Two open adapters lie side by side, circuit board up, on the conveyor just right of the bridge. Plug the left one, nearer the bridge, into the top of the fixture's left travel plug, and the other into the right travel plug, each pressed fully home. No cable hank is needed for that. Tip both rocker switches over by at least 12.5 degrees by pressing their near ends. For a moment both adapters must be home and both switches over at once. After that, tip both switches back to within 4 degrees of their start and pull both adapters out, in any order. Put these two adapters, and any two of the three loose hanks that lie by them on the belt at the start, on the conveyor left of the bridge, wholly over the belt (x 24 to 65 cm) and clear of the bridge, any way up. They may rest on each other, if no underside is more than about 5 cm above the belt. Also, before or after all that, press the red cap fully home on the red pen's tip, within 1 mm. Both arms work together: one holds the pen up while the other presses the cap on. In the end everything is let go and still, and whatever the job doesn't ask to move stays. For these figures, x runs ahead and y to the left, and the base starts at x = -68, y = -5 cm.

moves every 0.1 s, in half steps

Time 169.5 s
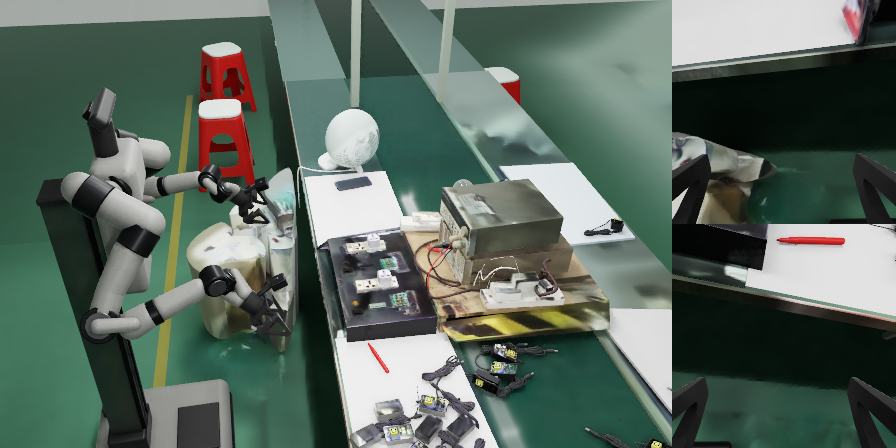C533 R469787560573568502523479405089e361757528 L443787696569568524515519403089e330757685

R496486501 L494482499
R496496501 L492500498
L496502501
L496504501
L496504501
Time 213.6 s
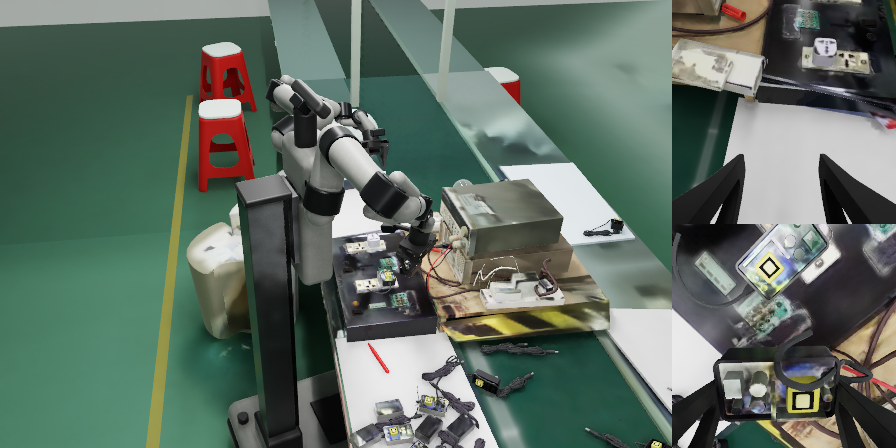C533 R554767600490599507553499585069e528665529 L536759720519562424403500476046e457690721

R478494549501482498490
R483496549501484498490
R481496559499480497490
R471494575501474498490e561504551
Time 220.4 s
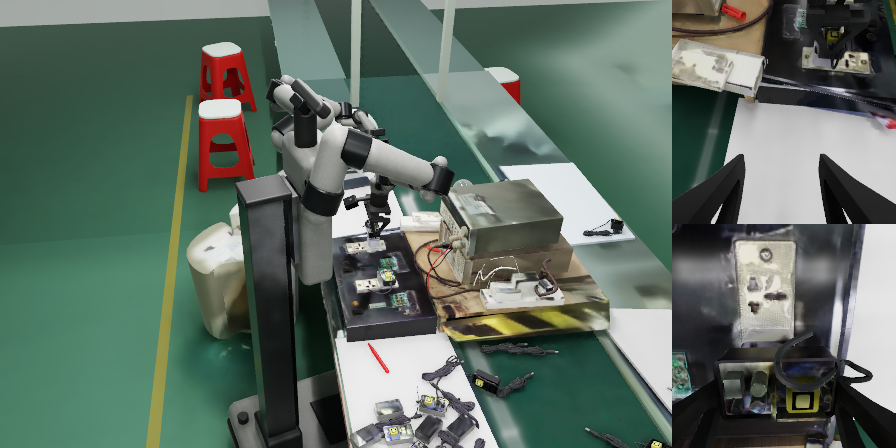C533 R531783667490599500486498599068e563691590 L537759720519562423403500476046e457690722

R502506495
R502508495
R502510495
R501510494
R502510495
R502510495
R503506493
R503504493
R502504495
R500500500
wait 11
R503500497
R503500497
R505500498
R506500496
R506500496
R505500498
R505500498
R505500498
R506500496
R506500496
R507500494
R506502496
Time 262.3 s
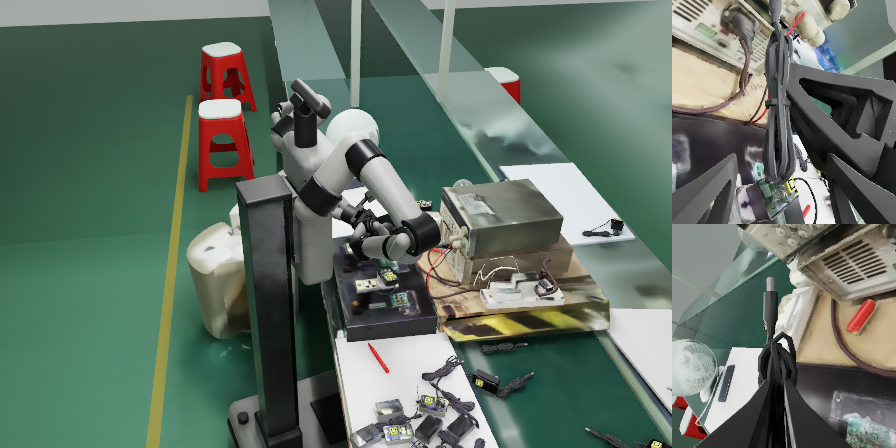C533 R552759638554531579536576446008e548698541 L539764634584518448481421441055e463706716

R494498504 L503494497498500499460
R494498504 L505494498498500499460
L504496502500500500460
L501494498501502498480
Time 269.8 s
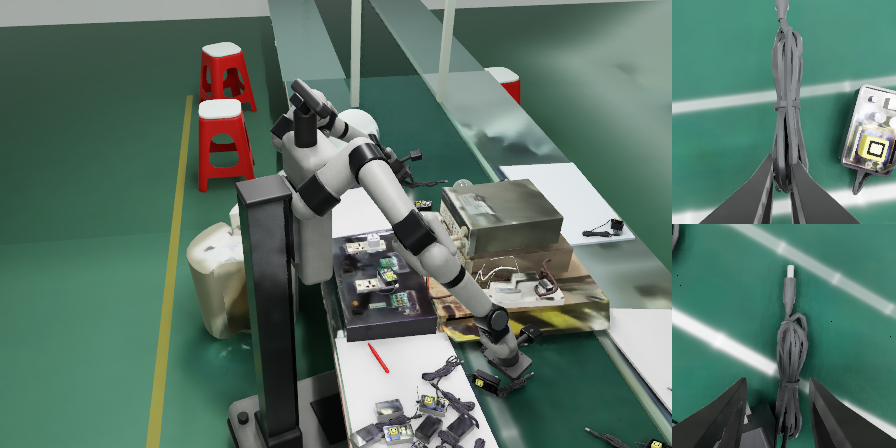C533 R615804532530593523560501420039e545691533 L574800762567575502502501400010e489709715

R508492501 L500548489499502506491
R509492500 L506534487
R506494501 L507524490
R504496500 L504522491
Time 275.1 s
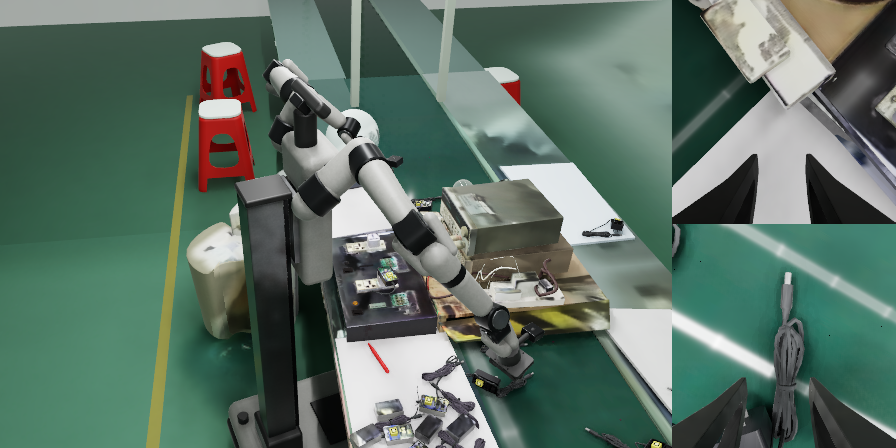C533 R617803532530592523561500421039e545691533 L546771701548581467440503420030e457673715

L487482451505516502506
L484480427503522503500
L491484461502514501500
L493488462504514502506
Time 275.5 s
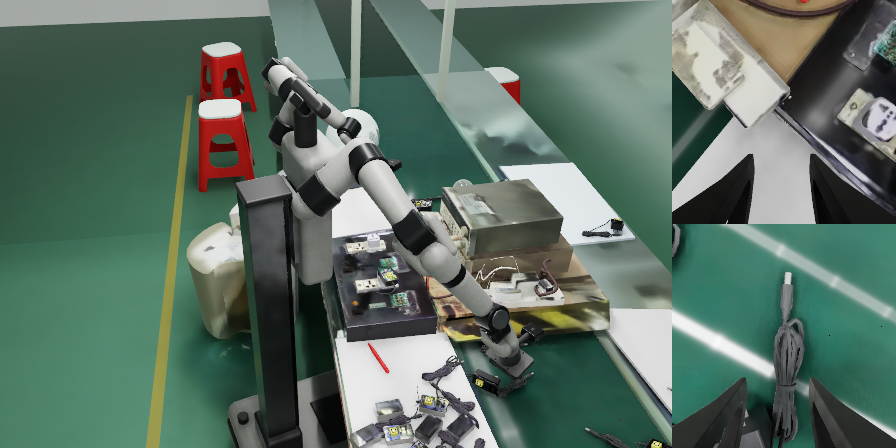C533 R617803532530592523561500421039e545691533 L544768690543582463431503427034e456671714

L490490448505518502506
L489486425503522503500
L497490453502514501500
L498492451502514501506
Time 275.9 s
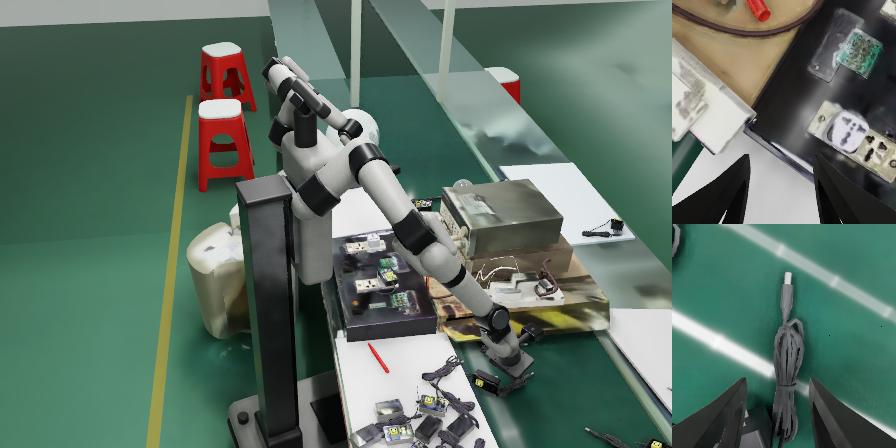C533 R617803532530592523561500421039e545691533 L541767679537584460424503435041e457671714

L493494442504518502506
L493490421504524502500
L498492449502516501500
L499494452504514502507
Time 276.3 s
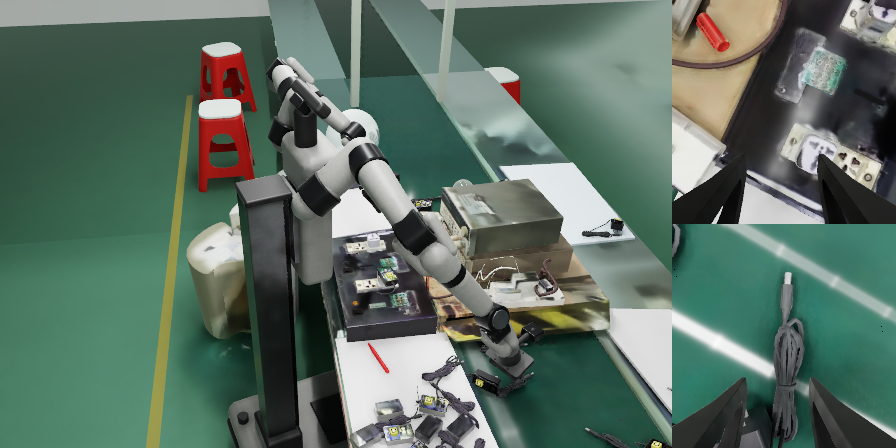C533 R617803532530592523561500421039e545691533 L540766668531584456417502445044e459671714

L495496441504518502507
L494490419502524501500
L498492449503516499500
L499494452504514500506
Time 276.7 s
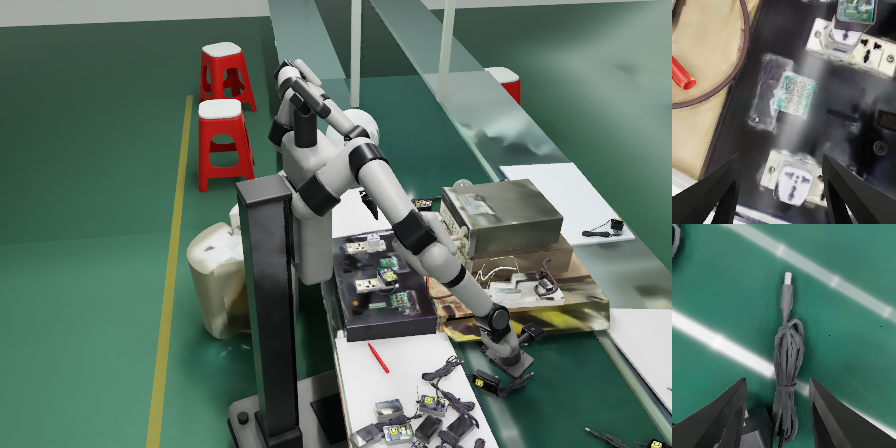C533 R617803532530592523561500421039e545691533 L539765656524586454411501455051e466673715

L497494442506518501506
L493490421504524502500e560498493
L497492446502516501500e545490492
L499494452502514501506
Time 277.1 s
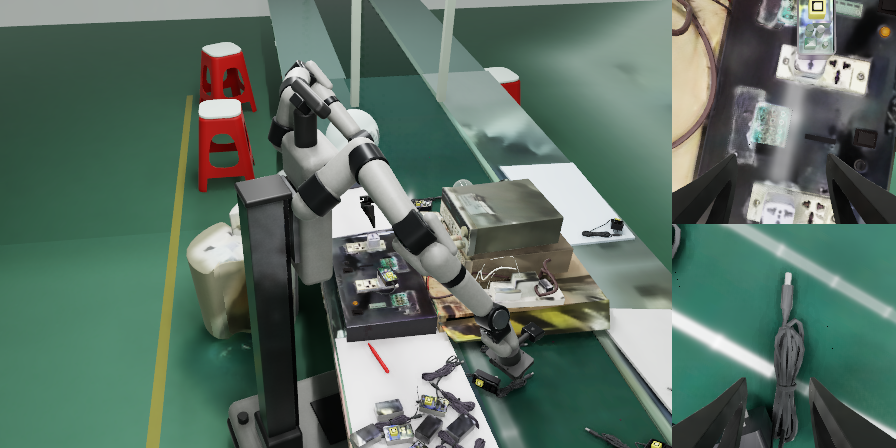C533 R617803532530592523561500421039e545691533 L537764643517586453406501467056e475674714

L500494445504516500506
L494492425504520502500
L496490444502516501500
L499500447500514500505e556502483
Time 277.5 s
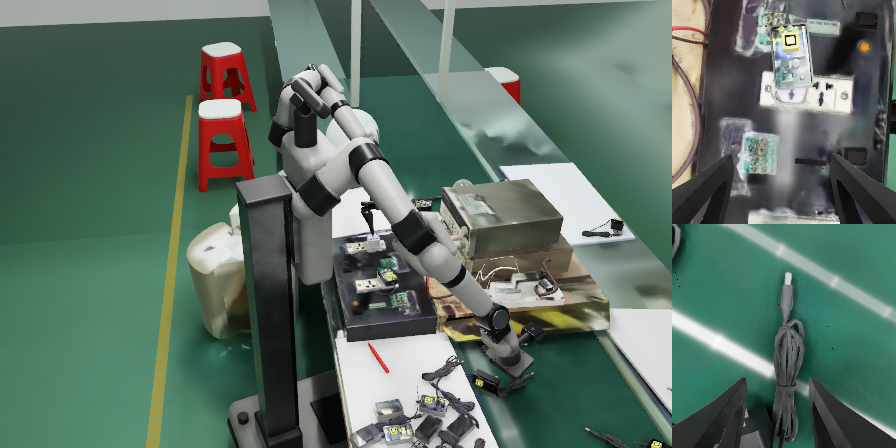C533 R617803532530592523561500421039e545691533 L536763632511587453403500477061e485676712

L499512443502514501505e567508477
L498514436504518502500
L498508460502512501500
L501518478
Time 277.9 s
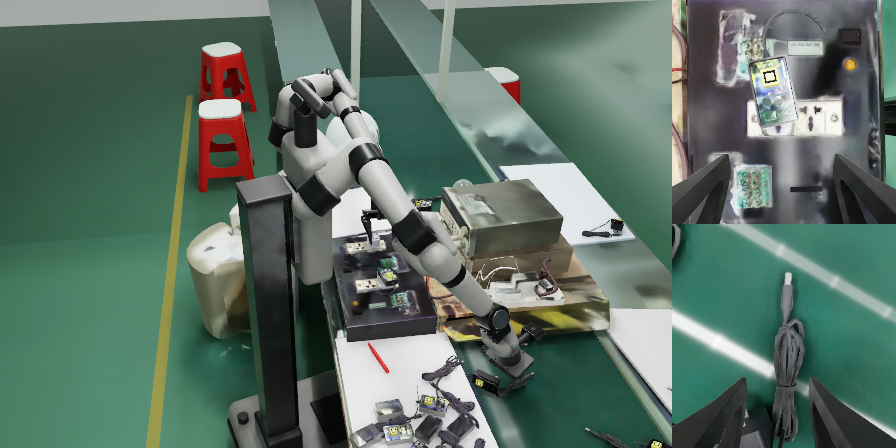C533 R617803532530592523561500421039e545691533 L536765623507588453401500486064e496678709

L506528485
L504532482
L498528484
L499524488
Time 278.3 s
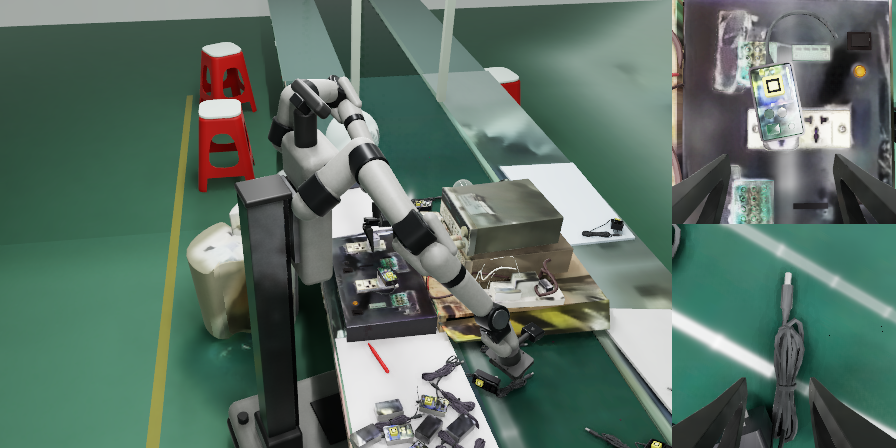C533 R617803532530592523561500421039e545691533 L536770620507588452401500485064e500683707

L500518491e518508488
L499516493e516504489
L501514494
L506512492
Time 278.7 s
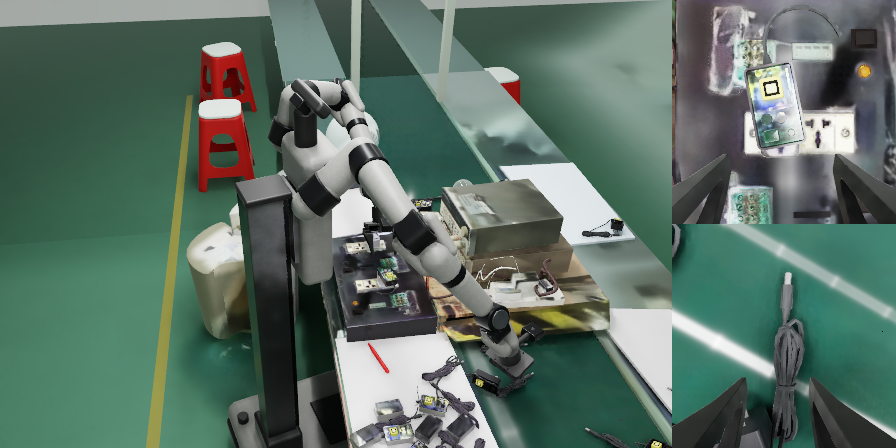C533 R617803532530592523561500421039e545691533 L536773619507588453401500485064e502685706

L501512492
L497510492
L498506499
hold
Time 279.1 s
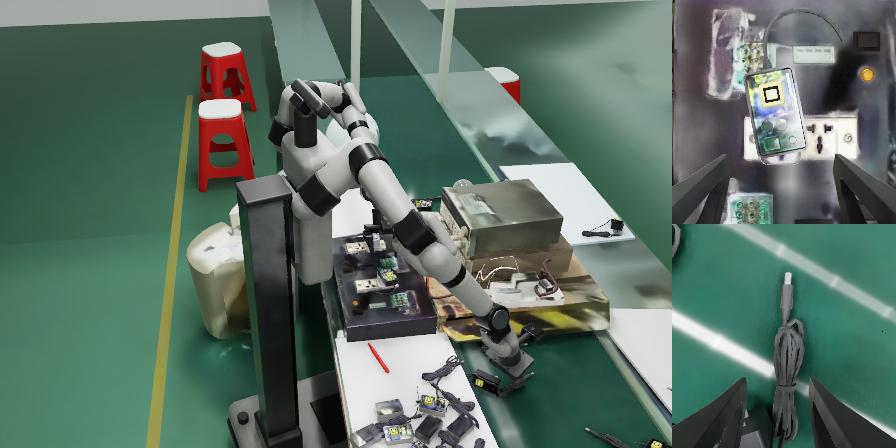C533 R617803532530592523561500421039e545692533 L537775617507588453401500485064e504687705

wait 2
R509518500 L503524488502492501500
R521534498500502500500 L505546474502486501500
R519550511 L500552465499492502500
R508560527 L499546467
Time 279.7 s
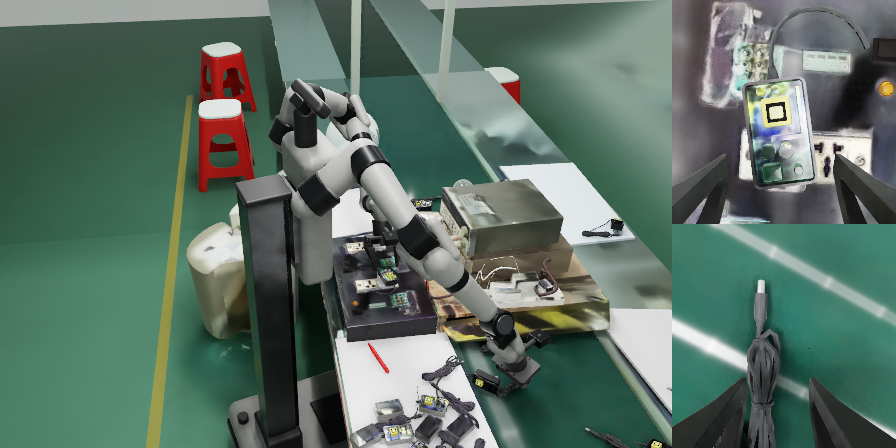C533 R621808530532592522559498420039e548697535 L538783613510588454402500479064e507695703

R502544525 L501530483
R500524515 L500514489
R499512506 L501504494
R503508503 L502506495
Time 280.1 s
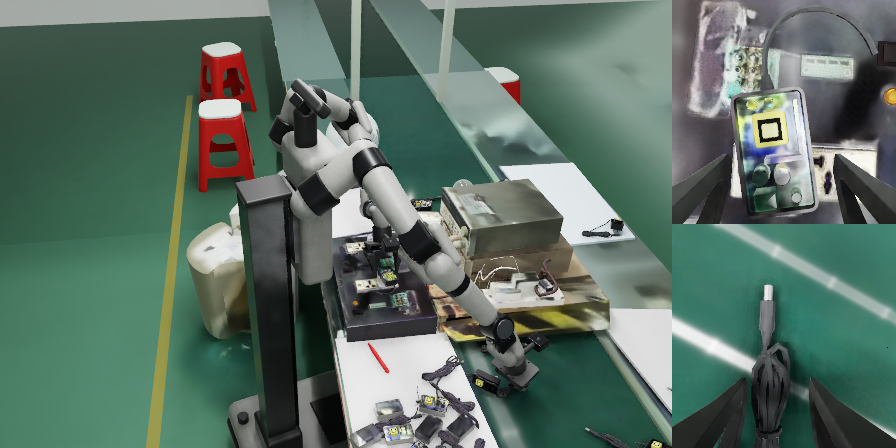C533 R622812532532592522560499420039e549701537 L538786611509588453402499479064e509699701

R499510506500500500461 L501504498501500498460
R498508510502500501461 L502502501501500498460
R497504507502500501476 L500500500500500500460
R498504505500500500493 L498500499500500500460
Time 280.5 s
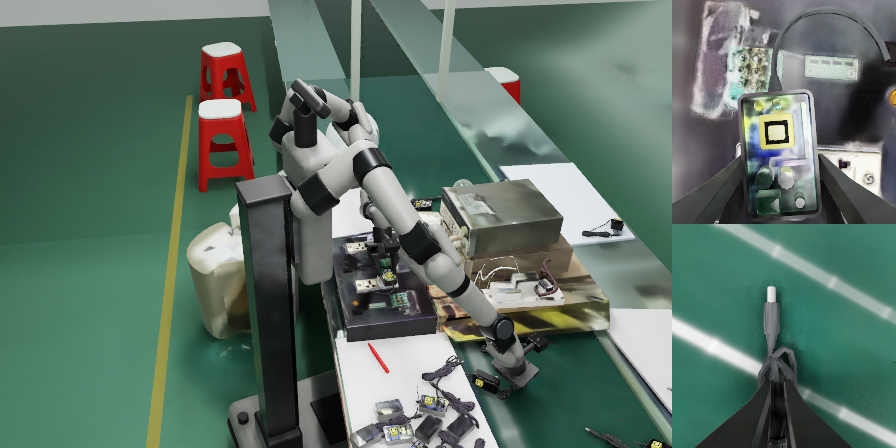C533 R622813532531592522560499420008e549702537 L538786611510588454402500479043e509699701

R498504504500500500493 L498500499500500500460
R498504504500500500493 L498500499500502500460
R498492504 L500494491
R498482504 L501486483
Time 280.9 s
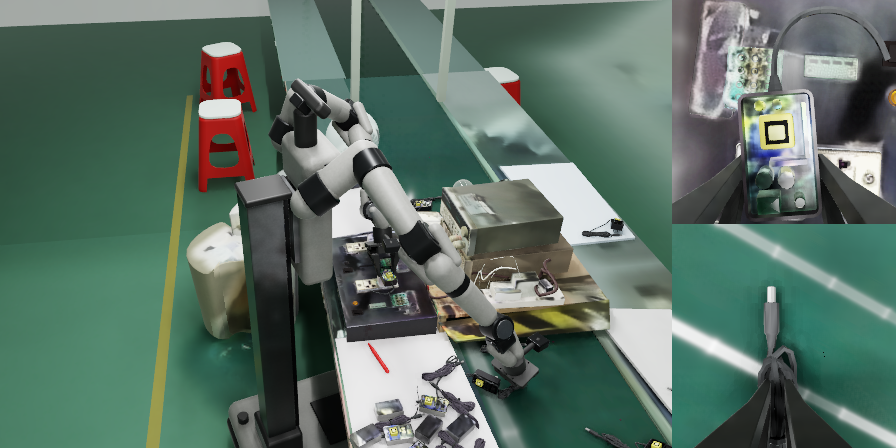C533 R622812534531592523560499420008e549701537 L538786611510588454402500479043e509699701

R498472504 L503476488
R502460495 L500466491
R502454490 L499460493e491490509
R501456492 L498460495e491488509
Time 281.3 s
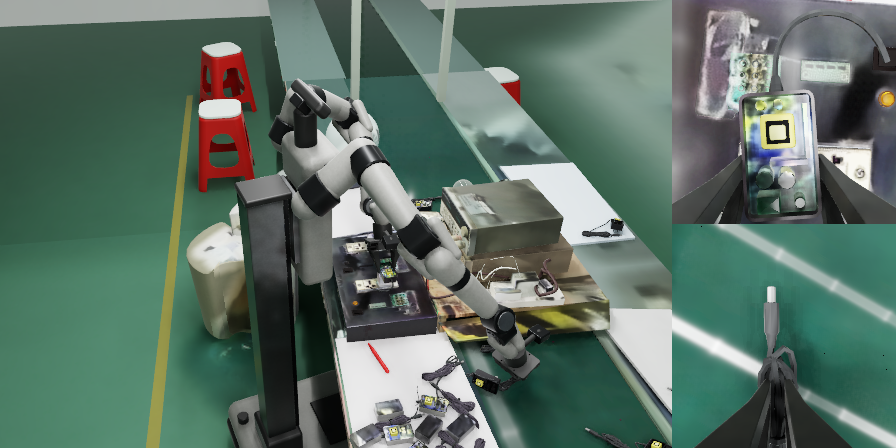C533 R622806535531592524561500420008e548696535 L538781610510588454402500480043e509697701

R501458494 L502452501
R499458493 L502448514
R499472493 L508460512
R501486492 L506484507
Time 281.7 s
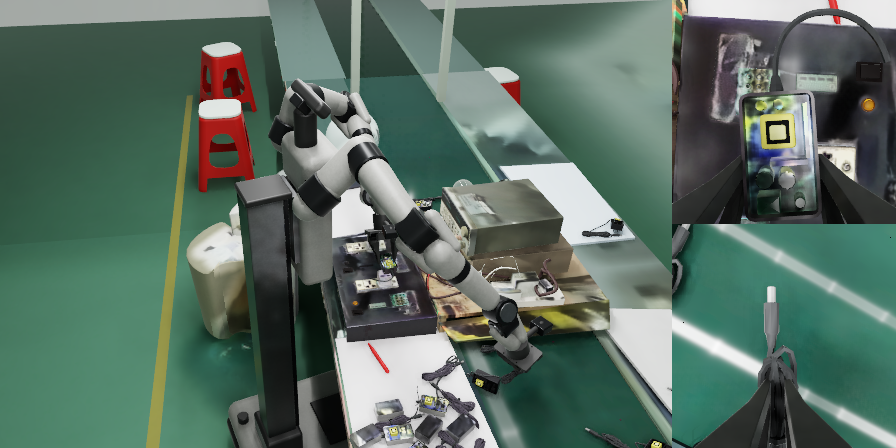C533 R622800534532592523561499420008e546691534 L538774610510588453402501481042e508694703

R496498494 L500498504
R495500496 L502498505
R495500496 L502498505
R495500496 L502498505
R497500497 L501498503
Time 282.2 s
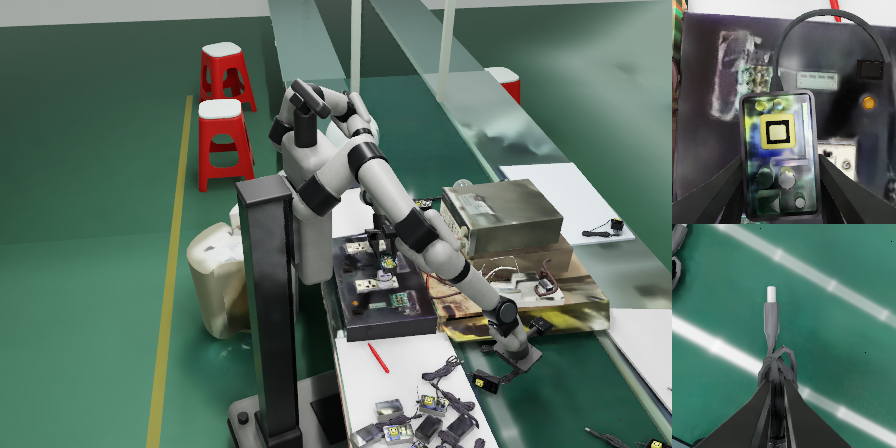C533 R622800534531592523560499420008e546691534 L538774611510588453402500480042e507693703

hold
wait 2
L502494531501492503490
L502492560503486503490
L509490578504482502490
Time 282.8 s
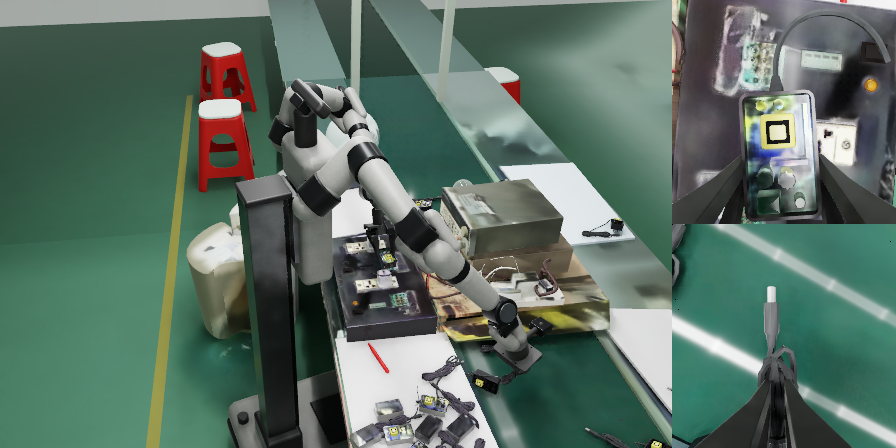C533 R622800533532592523560499420008e546691534 L537773617510589455403499476042e504691706

L508492547502488501490
L504492545502490501490
L504490556501486503490
L507490578502482501490
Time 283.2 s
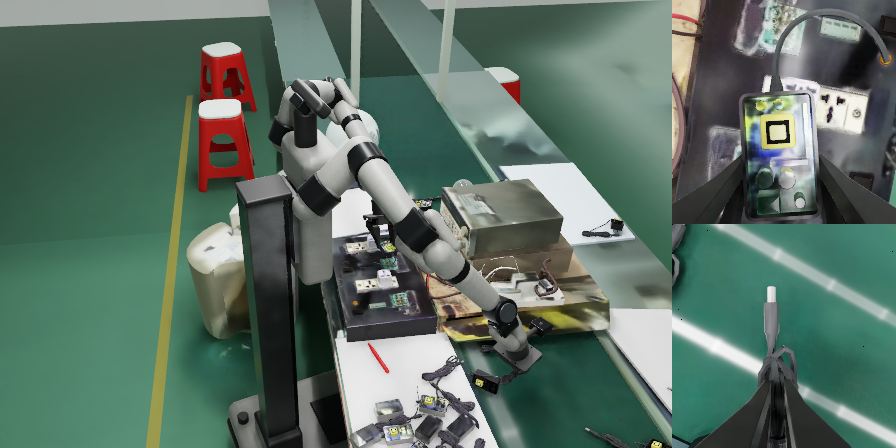C533 R622800533532592523560499420008e546691534 L538772630513590458406497466042e495684711

L506494551502488501490
L504492545502490501490
L504490556501488503490
L507490578504484502490
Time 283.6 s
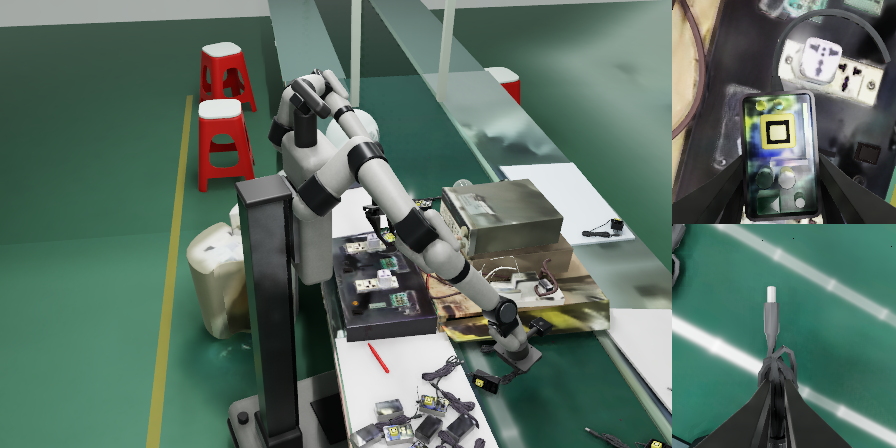C533 R622800533532592523560499420008e546691534 L539770641514591460410495457042e486679713

L506494551503488499490
L507494549503490499490
L508492560502486501490e465468500
L511490579504482502490e457464499
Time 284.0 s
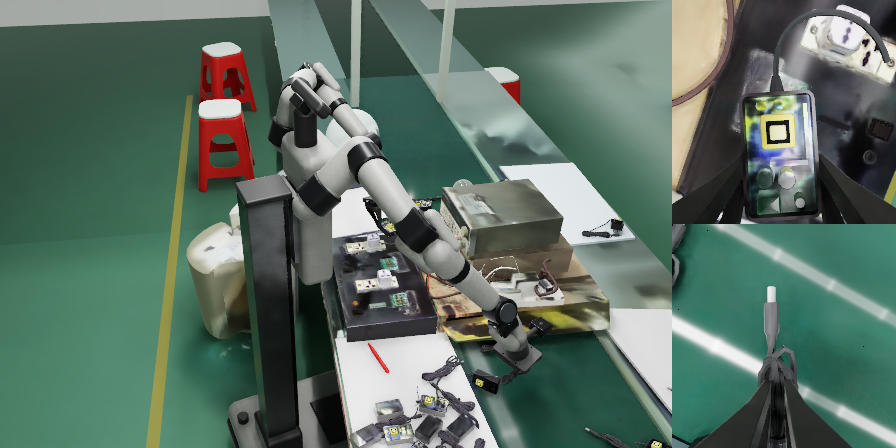C533 R622800533532592523560499420008e546691534 L540769652516592463414495450042e479674714

L507494553504488500490
L508498547502490501490
L512498558502486501490
L516498579504482502490
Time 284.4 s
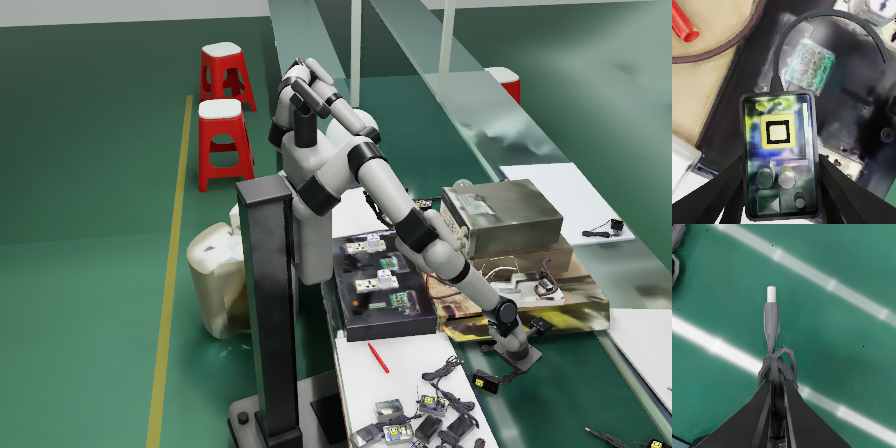C533 R622800533532592523560499420008e546690533 L541769663517593467419494442042e474671714

R484476497506502501493 L521498577504482502490
R465452495513502501493 L525500568502484501490
R458434486513504501493 L524502565502484501490
R475448482507504499493 L516502544502490501490
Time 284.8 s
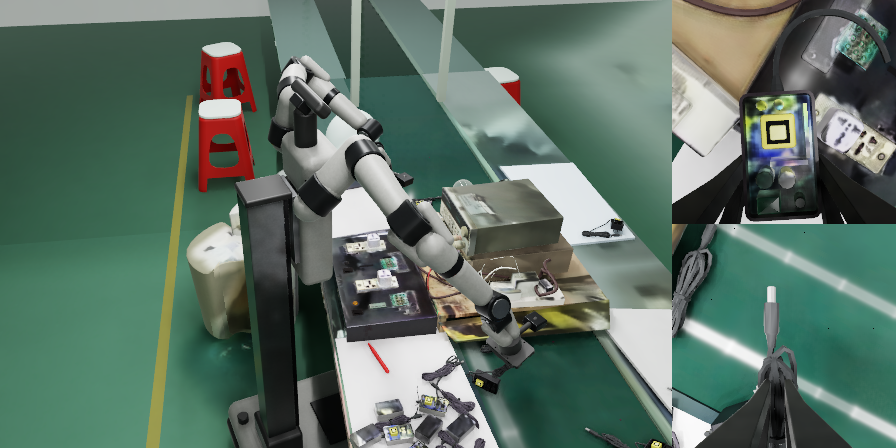C533 R615792532531591527558505419008e541683530 L545769677520594471426495433042e471670714

R475450493510502498493 L518506543501488503490
R463448505513502499493 L525508553501486503490
R452440505517502501493 L530512570503484503490
R477456492509502500493 L514512537501490503490
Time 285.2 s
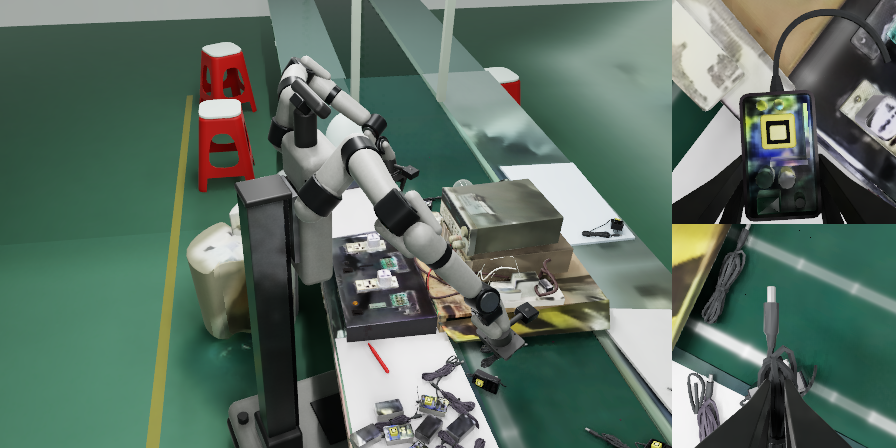C533 R607783533531589534556512418008e533674527 L549769689521595475433496426042e472671714

R476462505509502500493 L519516530501490503490
R463462525513502499493 L530518542501488503490
R451454533515504500493 L540520563503484503490
R474466508507504499493 L520516533500490504490
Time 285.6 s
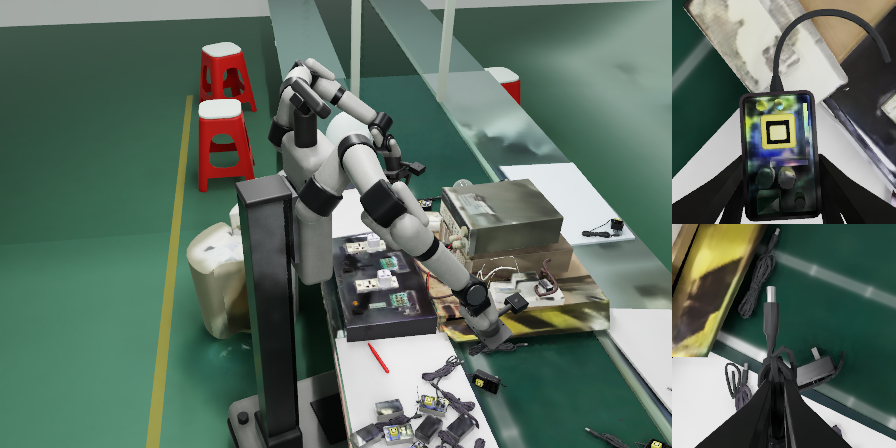C533 R600776537531586540554519418008e526668525 L555772699522595479440496420042e476673715

R478472521510502498493 L521518527500492504490
R464474541513502499493 L530520537500488504490
R451470553515502500493 L540522559503484503490e528536506
R475476528507502499493 L523518532499490502490e517528505
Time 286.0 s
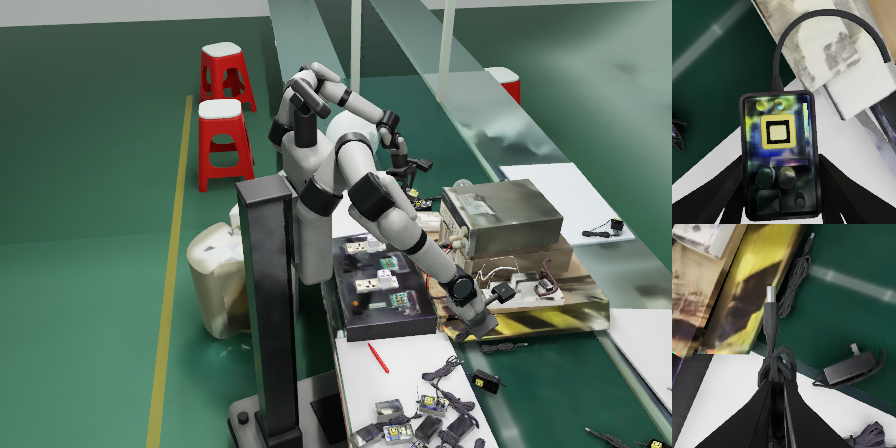C533 R592772544531583547553526419008e520663525 L561774708522596482447496415042e480677715

R477476527508504497493 L519526526499492502490
R466476542512504499493 L523534536502488505490
R452474555515504500493 L536534547503486503490
R475480533509504500493 L531522524501492503490
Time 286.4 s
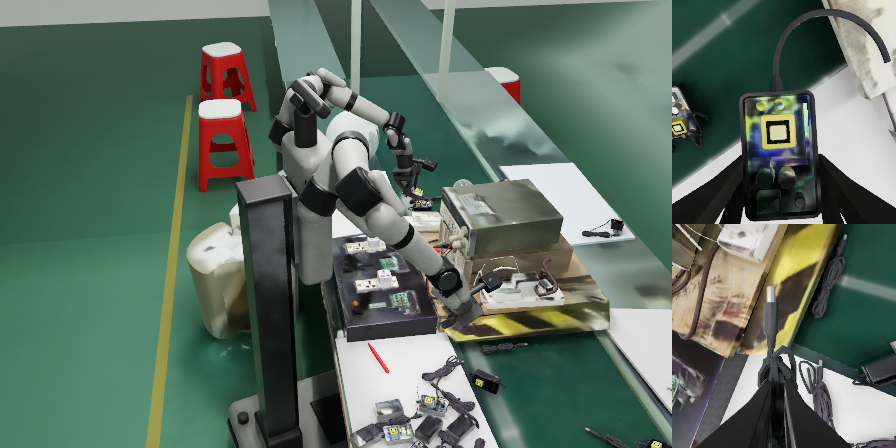C533 R585768553532579552551533420008e513660524 L566778716522596485455496411042e486682715

R475478533510504498493 L528532517501492503490
R466476542512504499493 L532544523503488503490
R454472556515502500493 L537552529503486503490
R475478533508502497493 L526540516503492503490
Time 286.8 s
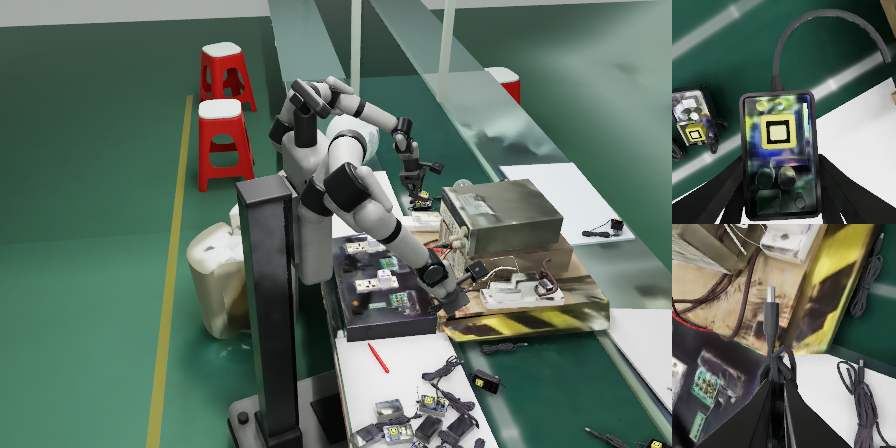C533 R578764562532575558549539422008e507658524 L572785722521597488463497407042e493689713

R477480533508504497493 L529544508503492503490
R468480547512504499493 L536554512503488503490
R459478563515504500493 L542566514503486503490
R480484535509504500493e489488506 L524550500501492503490
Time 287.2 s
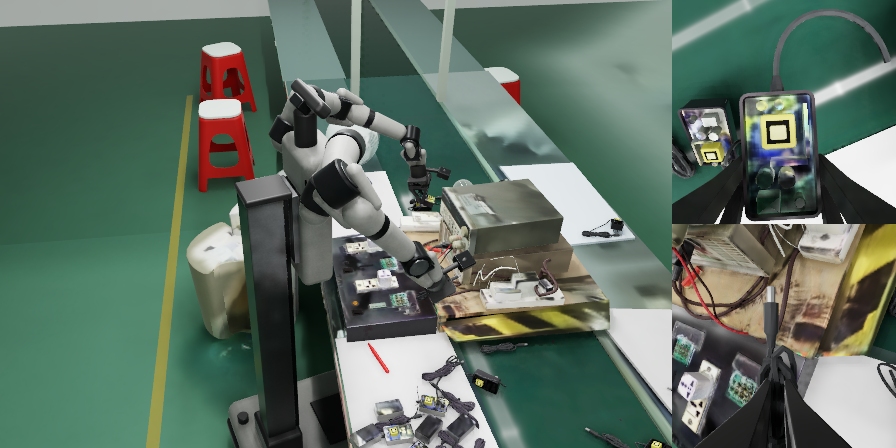C533 R571760571534571562547545424008e503656525 L578793726520598492472498404042e501696710

R482486536510504498493e493490506 L515544491
R475488548512504499493 L512542497501498503490
R460490567514504502493 L514548502502496501490
R480490539509502500493 L510538491e514534489
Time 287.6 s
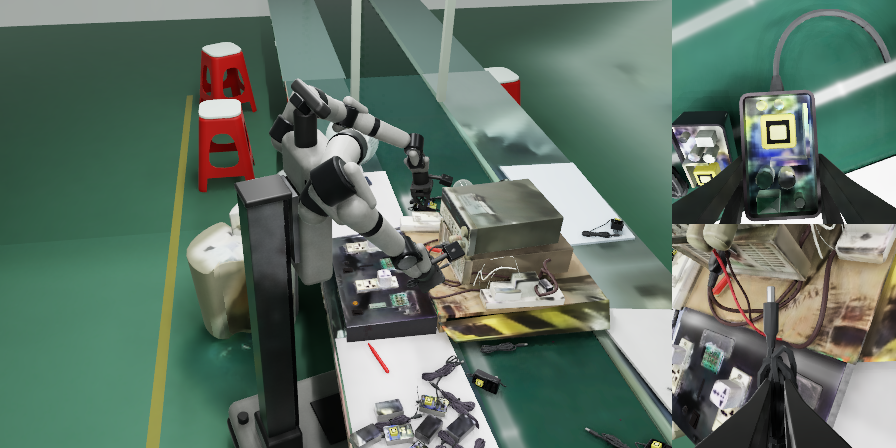C533 R566758580535566566545550426008e501655526 L580800727519598494475499403042e506701707

R485492539509502500493 L506536487
R481494553512504499493 L501538494
R472494575517504501493 L499544493
R483496549511502500493 L500534491
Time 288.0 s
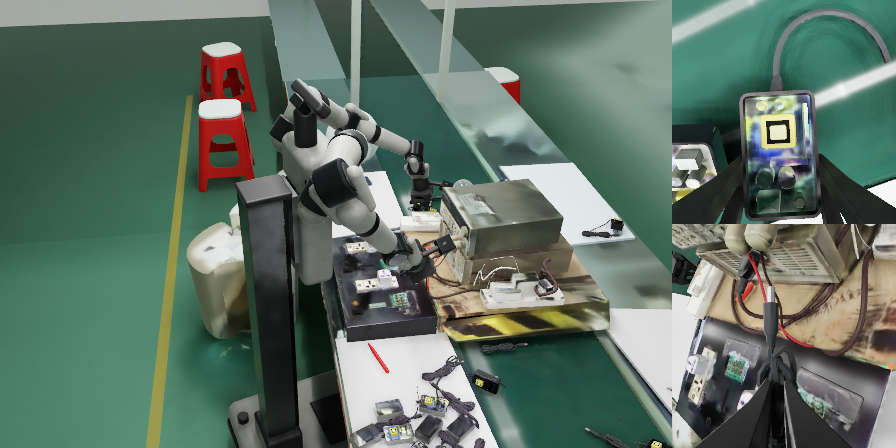C533 R562757591537561570543556429008e502657525 L580807727519598494475499403042e507706705

R487498549509502500493 L502518490
R487500560511502500493 L505508493
R475502581516500503493e543534491 L504508495
R485500554513500501493e529526493 L503508497
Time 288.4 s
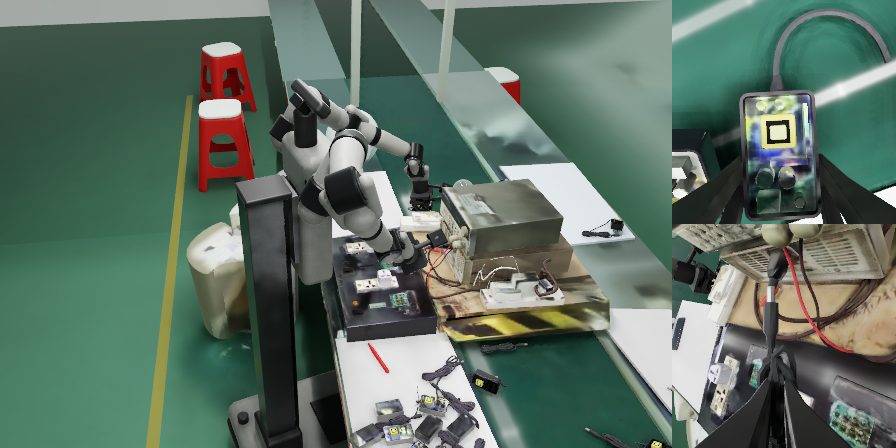C533 R558757601538556573540561432008e507660524 L581808726519598493475498403042e508707704

R490498552510500498493 L502508495
R499498561511504496493 L502510495
R481506579514502502493 L502512495
R481504559512500503493 L502510495
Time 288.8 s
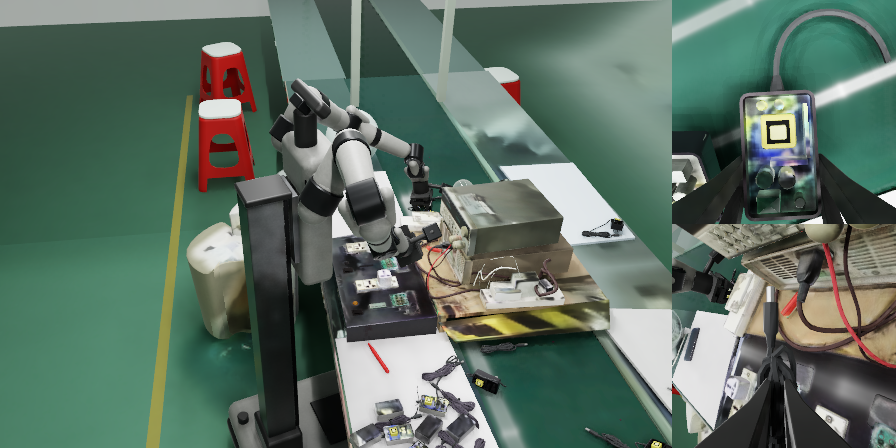C533 R557758613540550577540566436008e519668524 L581808726519598493475498403042e508708704

R481502557512500503493 L501508494500502500519
R483502564513502501493 L502506495500502500519
R475504581516500503493 L502506495500502500517
R479502558513500501493 L502506495
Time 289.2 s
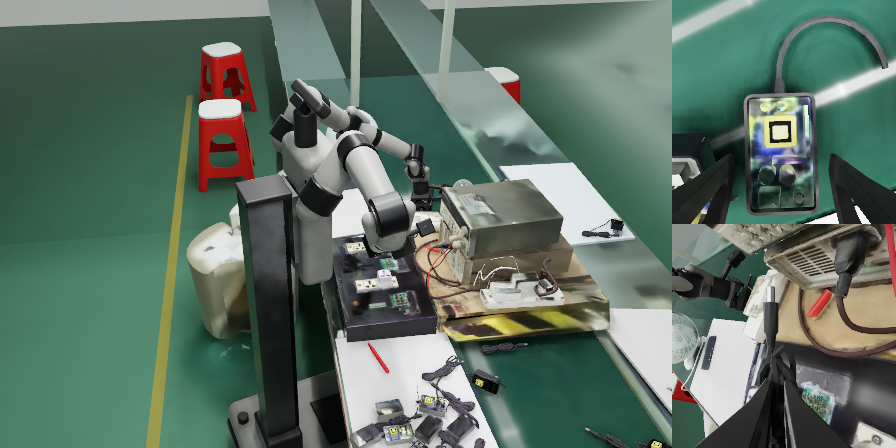C533 R553758625541545579537571441008e531678527 L581809726519598493474499403059e509708704

R481502557511500500493 L500504496
R487502564513502499493 L498504499
R479500583518500499493
R483500558512500499493
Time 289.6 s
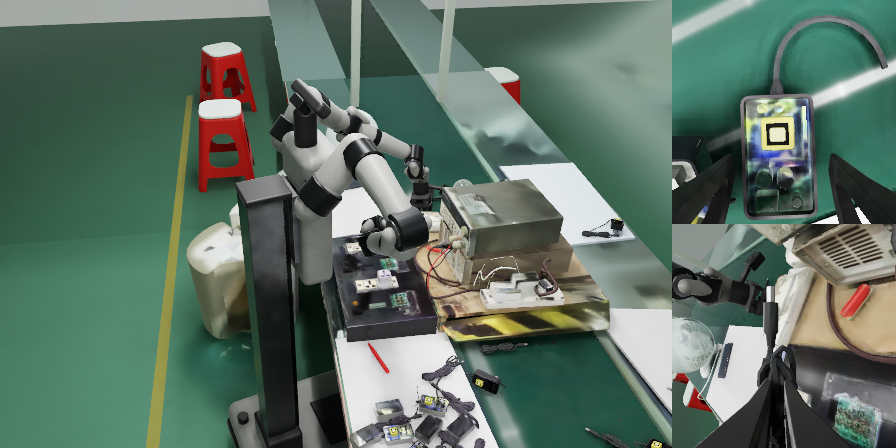C533 R550759636543539582535576446008e541689532 L581809726519598493474498403059e508708704

R490498528506498501493 L496470498
R502498505e511494514 L493440501
R506498501e510490513 L489420510
R503496503 L493438525
